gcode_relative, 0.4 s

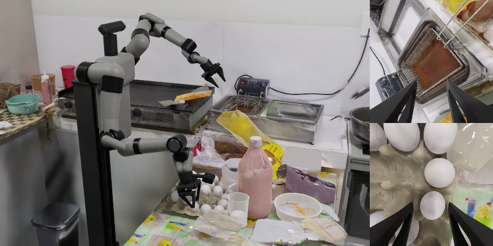R 471 -280 54, 30 1 -95, 3 -100 -1, 52. L 396 367 367, 60 16 -78, -59 -56 -58, 45. Camera 898 -1602 888, -31 89 -34, 94 33 0

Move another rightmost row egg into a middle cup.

T1 G91 G1 X-0.2 Y-0.1 Z-11.9 A0.0 B0.0 C0.0 S53.5
T2 G91 G1 X0.0 Y0.0 Z0.0 A0.0 B0.0 C0.0 S45.0
